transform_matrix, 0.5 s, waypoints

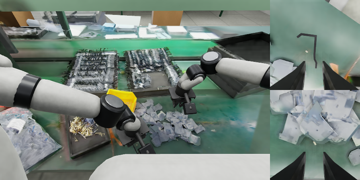R 453 -141 31, 0 -1 -100, -9 100 -1, 27. L 279 68 31, -1 -1 -100, -50 86 0, 26. Base. Camera 64 62 535, 70 0 -72, 0 -100 0
right matrix: -0.996 -0.089 0.003 0.453 -0.089 0.996 -0.006 -0.141 -0.002 -0.006 -1.000 0.031; gripper: 0.027
left matrix: -0.865 -0.502 -0.012 0.279 -0.502 0.865 -0.006 0.068 0.013 0.000 -1.000 0.031; gripper: 0.026
base: 0.000 0.000 0.000

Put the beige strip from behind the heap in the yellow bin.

right matrix: -0.996 -0.089 0.003 0.451 -0.089 0.996 -0.006 -0.141 -0.002 -0.006 -1.000 0.027
left matrix: -0.865 -0.502 -0.010 0.281 -0.502 0.865 -0.006 0.068 0.012 0.000 -1.000 0.029; gripper: 0.027
base: 0.000 0.000 -0.001
